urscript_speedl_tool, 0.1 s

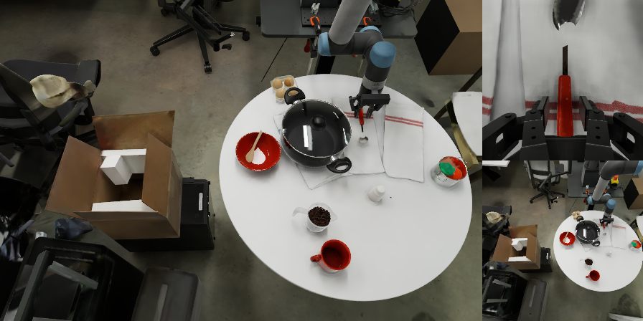R 476 1073 779, 6 99 -12, -100 7 5, 34. Camera 1106, 0 88 47, 100 0 0

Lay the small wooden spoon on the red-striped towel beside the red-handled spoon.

speedl(in_tool([0.043, 0.038, -0.198, -0.01, -0.01, 0.04]), a=5)
rq_move(153)
